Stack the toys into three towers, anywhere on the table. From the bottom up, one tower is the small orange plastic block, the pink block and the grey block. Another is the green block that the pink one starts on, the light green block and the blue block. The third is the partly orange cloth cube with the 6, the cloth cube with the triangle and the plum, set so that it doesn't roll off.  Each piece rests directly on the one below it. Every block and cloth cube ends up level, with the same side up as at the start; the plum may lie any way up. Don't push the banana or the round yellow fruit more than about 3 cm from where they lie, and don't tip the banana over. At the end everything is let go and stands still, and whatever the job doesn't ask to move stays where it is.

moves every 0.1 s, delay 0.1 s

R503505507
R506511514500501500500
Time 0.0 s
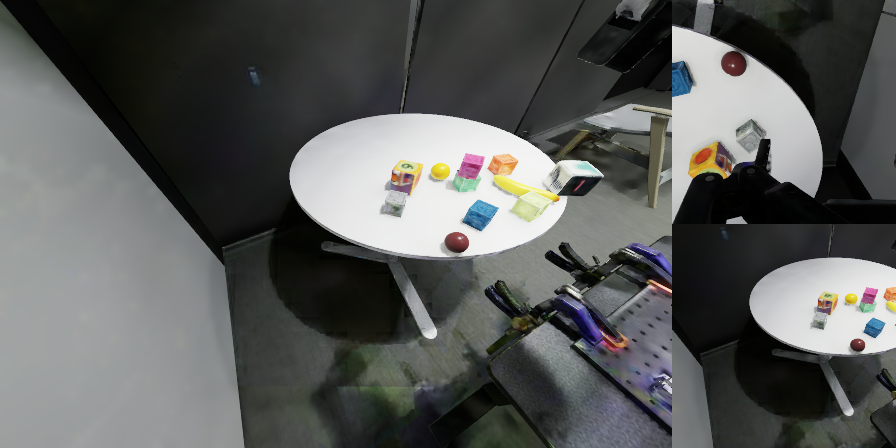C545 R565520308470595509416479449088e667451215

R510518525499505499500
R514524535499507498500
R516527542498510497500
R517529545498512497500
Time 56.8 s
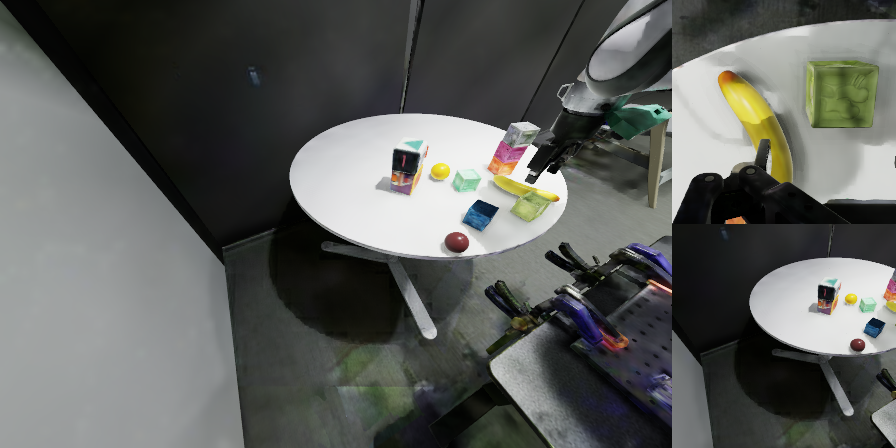C545 R633595364499600497410497456089e640446286

R497501482503496499500
R498498486503497499500
R498498487503497499500
R497498486503498499500
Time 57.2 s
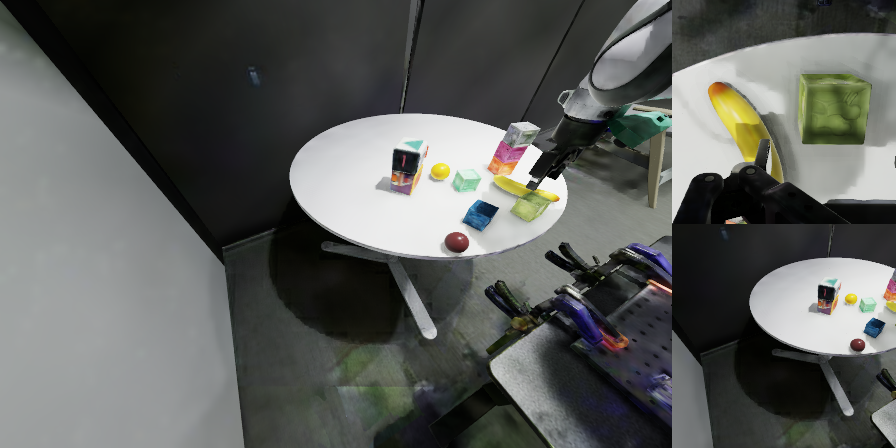C545 R632597361499600497411497455089e640445286

R497499485503498499500
R497499486503498499500
R498498489503498499500
R498496491503499499500
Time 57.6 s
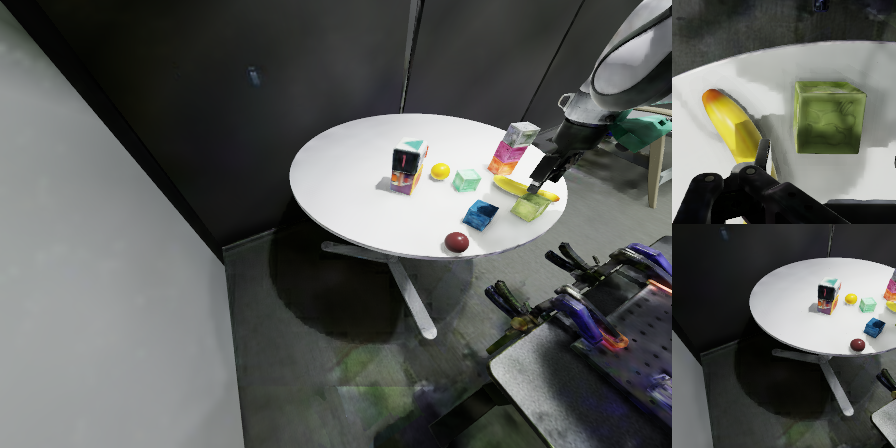C545 R632598359499600497411497454089e640445285

R498495493503499499500
R498495493504499499500
R498495493503499499500
R499496493503499499500
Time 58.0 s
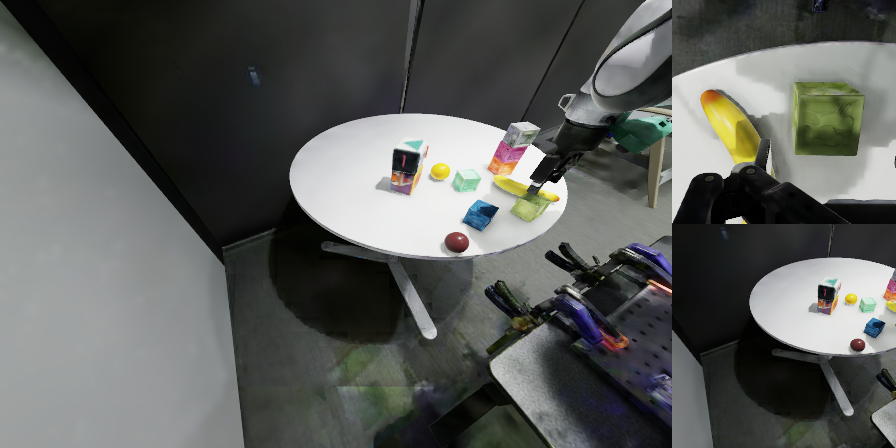C545 R632598359499600498412498453089e640445285

R500496495
R501497498
R502499500
R502500501
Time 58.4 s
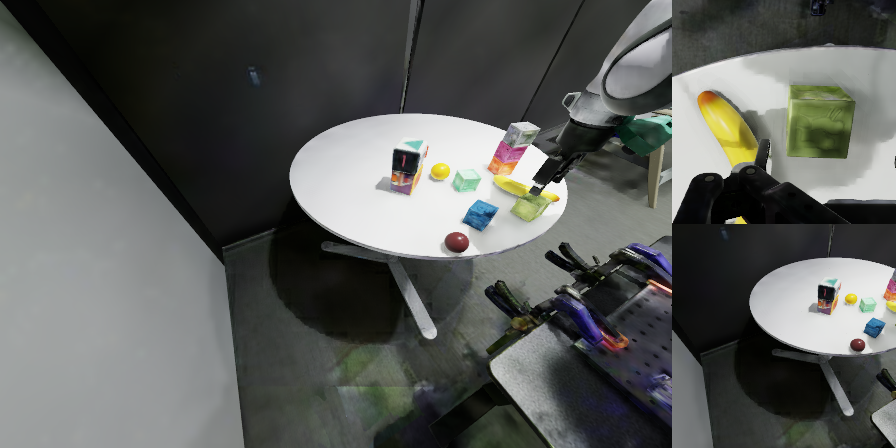C545 R631597357499600500412499452089e640444282

R502502502
R501502502
R500502502
R499502502
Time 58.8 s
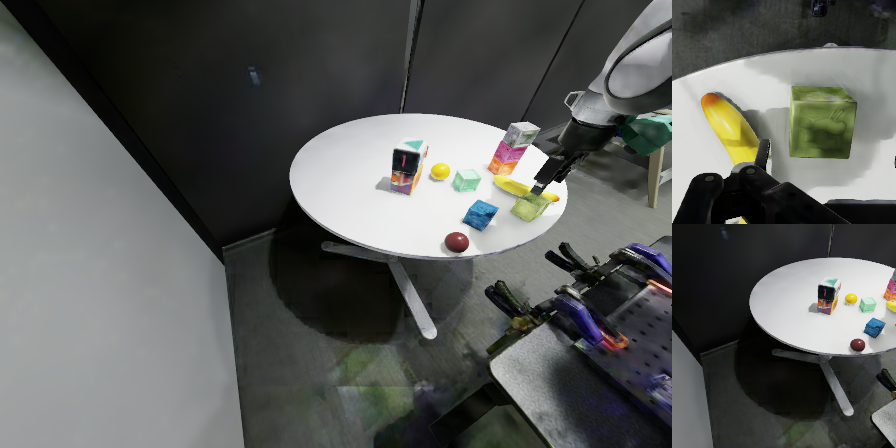C545 R632596357500600500412500453089e640444282

R499502502
R499502502
R500502502
R500502502
R500512503500501500488
R500521505501502500488
R500521505501502500491
R500524504
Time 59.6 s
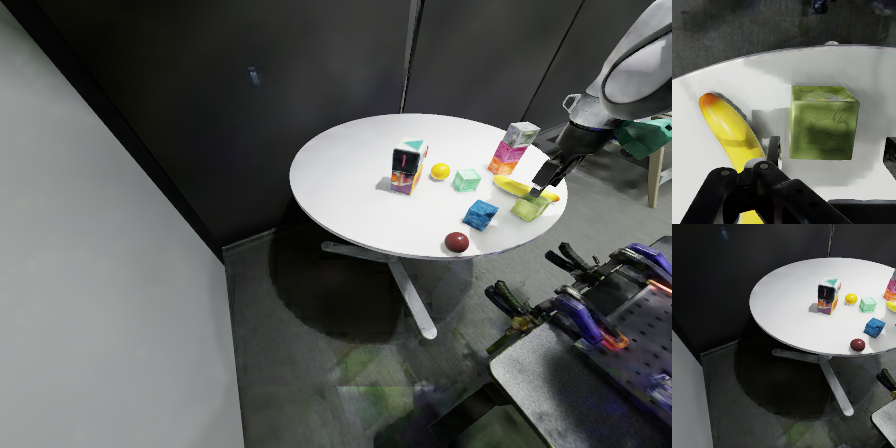C545 R631599357500600501411500454076e640445284

R500522503
R500521503
R500516503
R499514503
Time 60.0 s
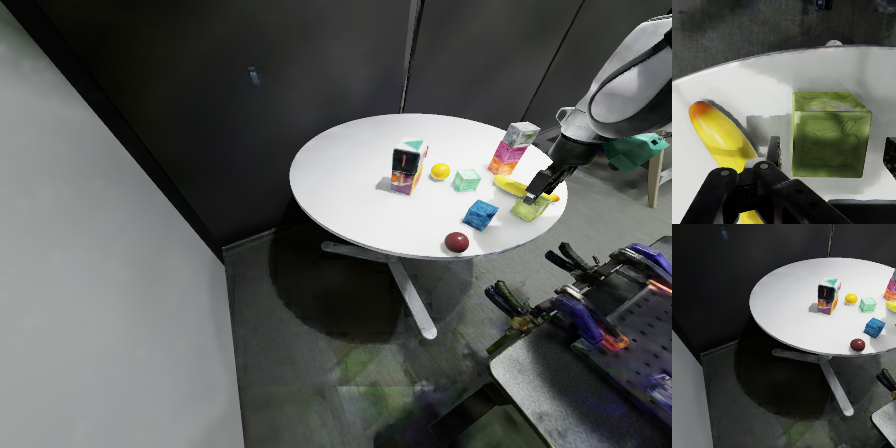C545 R632605357500600501411500454076e639448290

R499511503
R499510503
R500510502
R500508502
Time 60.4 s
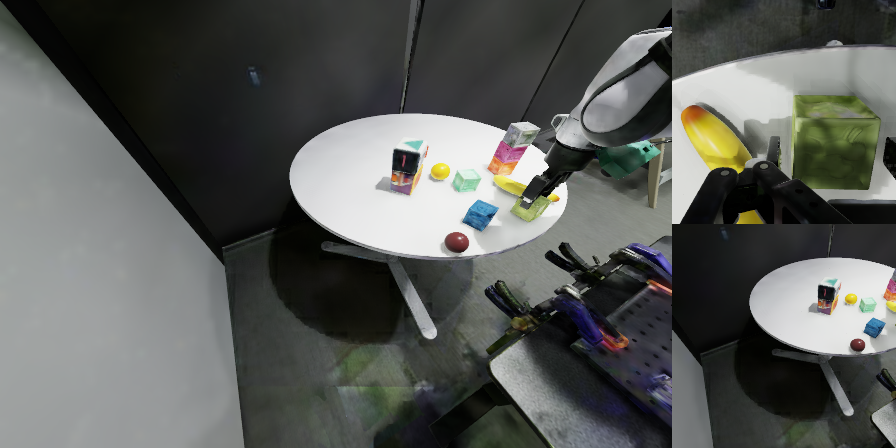C545 R631609358500600501411500454076e638450293

R500507501
R500505501
R500503500499501500495
R500502500499501500495
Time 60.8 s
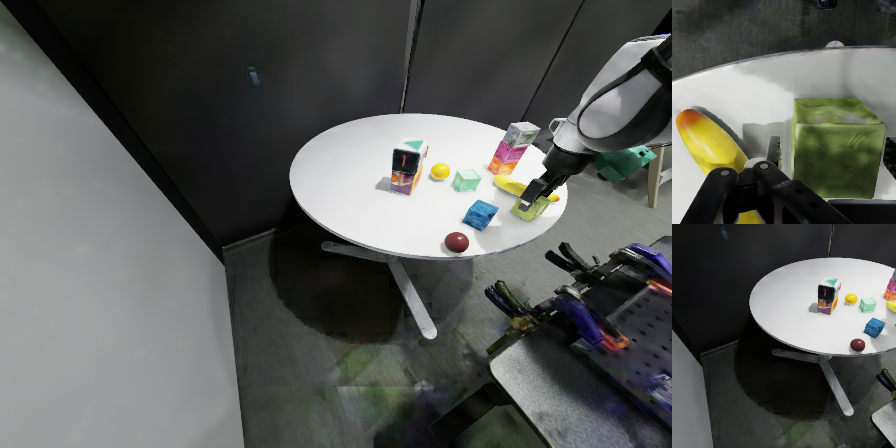C545 R632610357500600501411500454076e638451295

R500501500499501500491
R500500499499500500494
R500500499499500500460
R500500499499500500460
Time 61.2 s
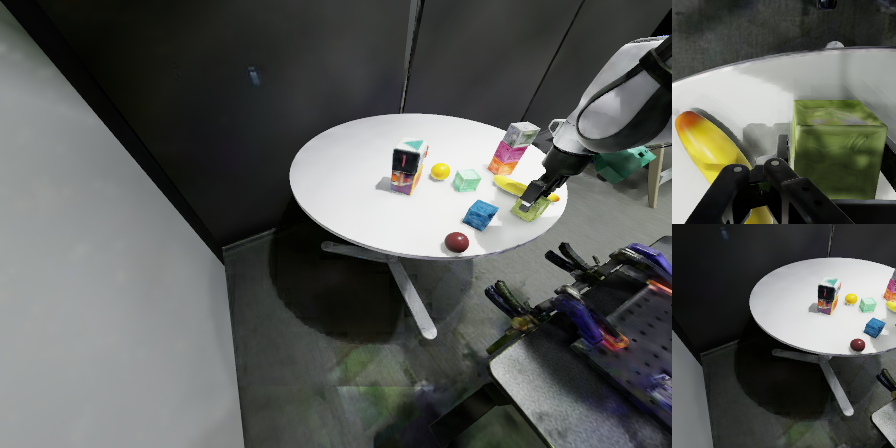C545 R632611357500600501411500455063e638451295

R500500499499500500460
R500500499499500500460
R500500499499500500460
R500500499499500500460
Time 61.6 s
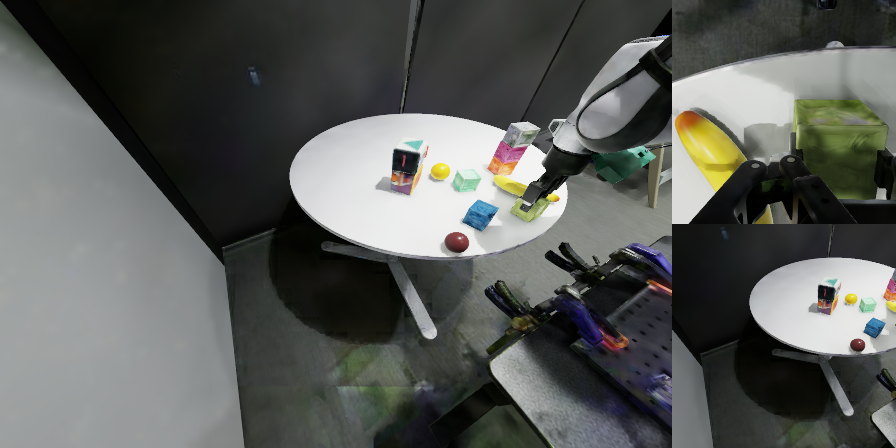C545 R632611357500600501411500455049e638451295

R500500499499500500460
hold
hold
hold
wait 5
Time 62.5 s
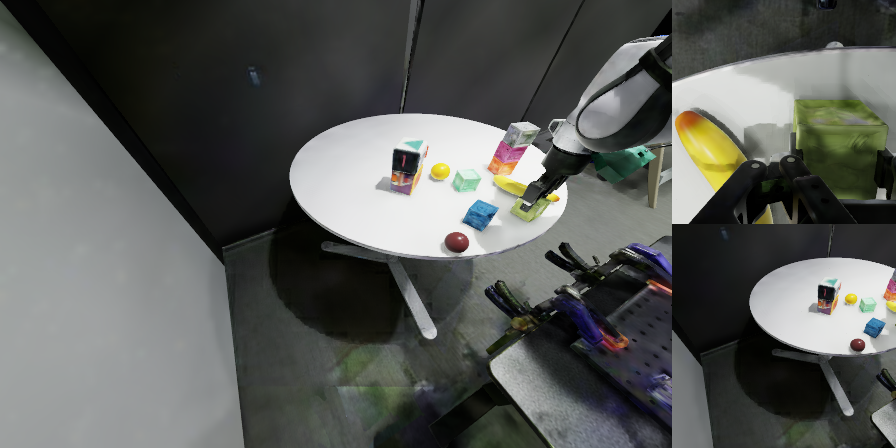C545 R632610357500600500411500455049e638451295

hold
hold
R500491496498500500490
R500483494
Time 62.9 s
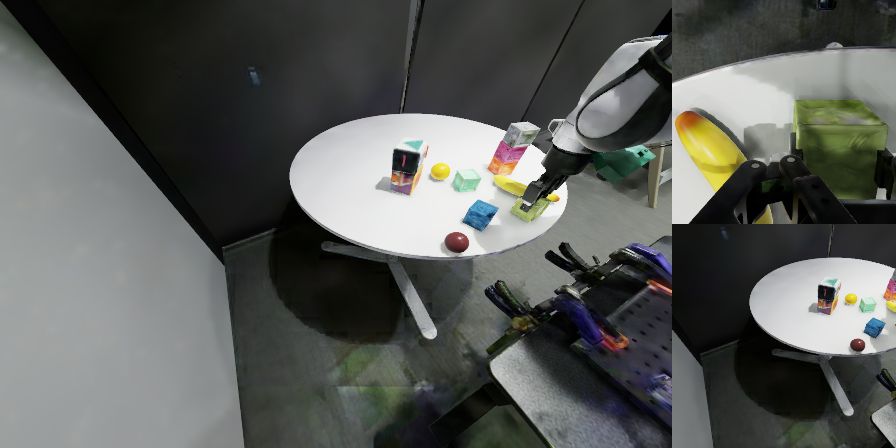C545 R632610357500600500411500455049e638451295

R496468500498502500490
R491455508499505500490
R482453520501509500490
R476456528502512500490
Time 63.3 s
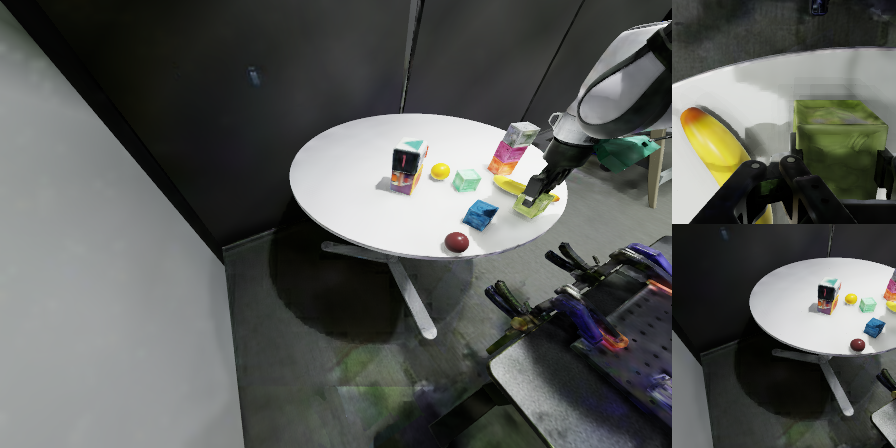C545 R630605358500600497410499457049e638449291

R480469522502510500490
R479479524501511500490
R479485528501512500490
R476487534501514500490
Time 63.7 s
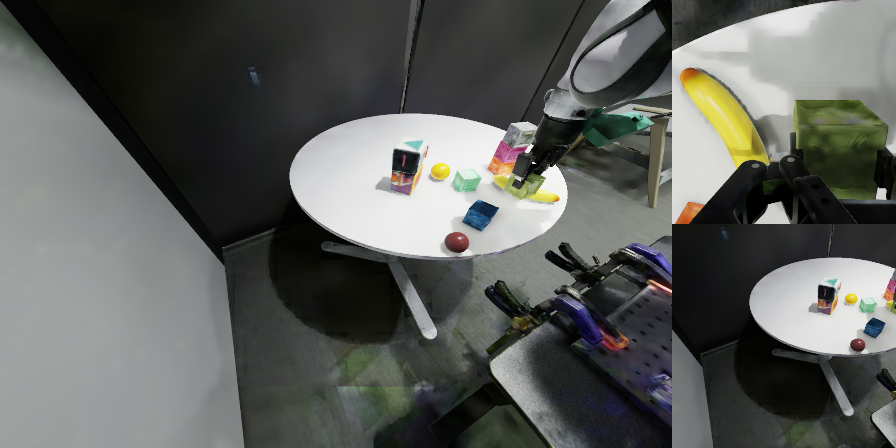C545 R624596365500600498406500466049e637447287

R473488539501515500490
R471491542501515500490
R471493543501516500490
R479496532500511500490
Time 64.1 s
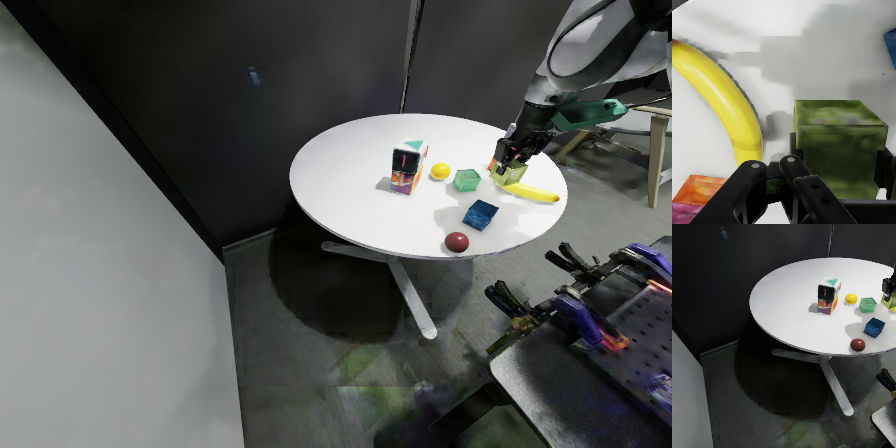C545 R616591375500600500402500480049e634448290

R481498530500511500490
R483499527500510501490
R483498526500510501490
R484500524500509501490
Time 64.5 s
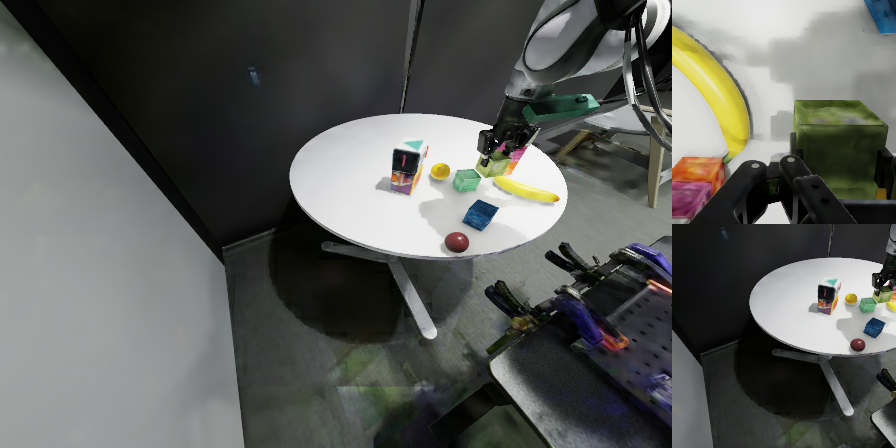C545 R610590383500600500401500490049e632451294

R486501521500508500490
R488502518500507500490
R490503515499505501490
R491502513500505501490
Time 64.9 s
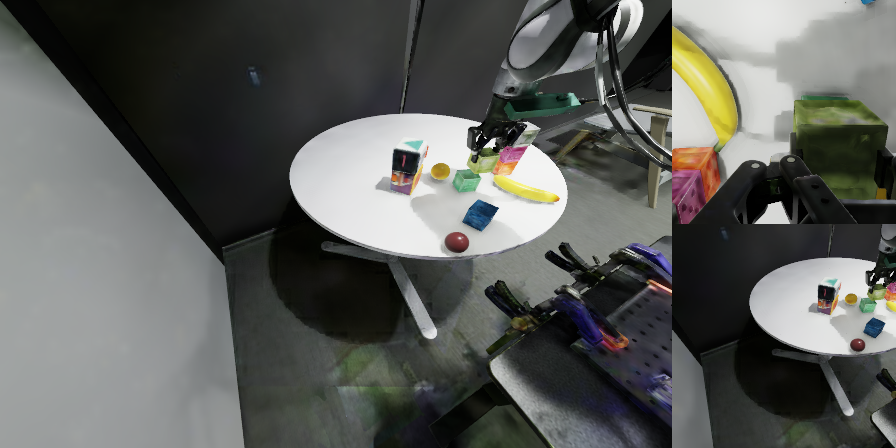C545 R606590389501600500400501497049e630454298

R494502510500504501490
R495503508500503501490
R495505507
R495507507
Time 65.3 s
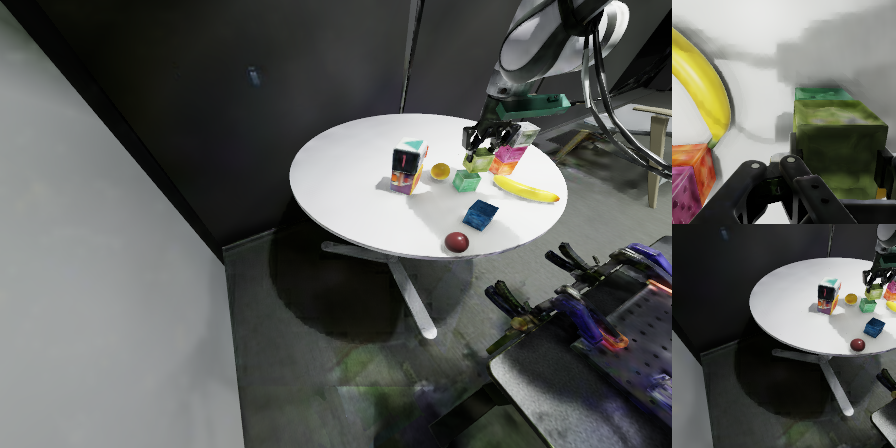C545 R605591391501600500400501499049e629455299

R496505506
R497503505
R497501504
R498499504
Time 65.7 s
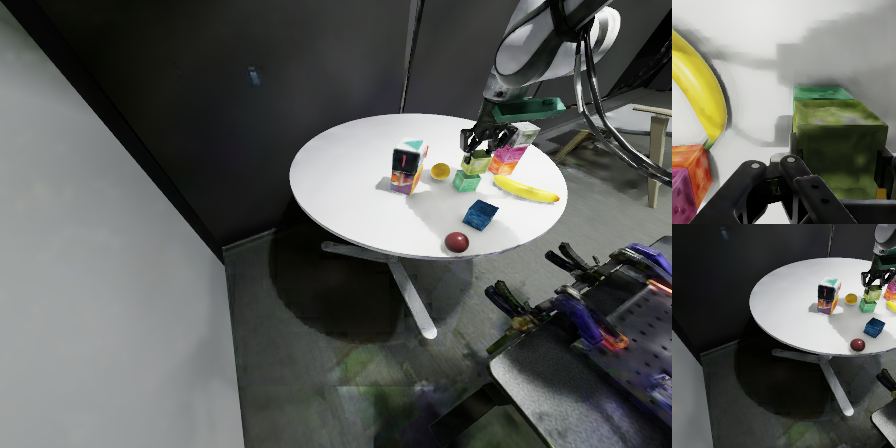C545 R604593392501600499400501499049e628456301

R498498503
R498499503
hold
hold
